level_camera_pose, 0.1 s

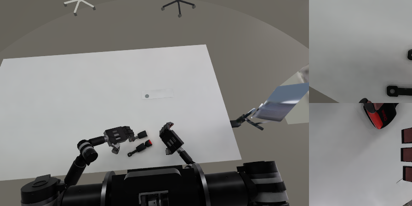R 103 1375 331, -62 76 19, 14 -12 98, 74, tips -28 91 161, -12 167 192, -16 191 167, -14 209 138. L -287 1291 242, 53 62 -59, -4 -67 -74, 117, tips -34 -92 163, 51 -217 211, 52 -241 184, 46 -261 153. Camera 1438, -2 91 42, 100 2 0
R526844333438576519514488598074t500500500i500500500m500500500r500500500 L428823310553562441496433426117t500500500i500500500m500500500r500500500

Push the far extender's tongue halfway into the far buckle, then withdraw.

R524835329438576518514488598078i504504503m504504503r504504503 L428823310553562442496433426117m500501499
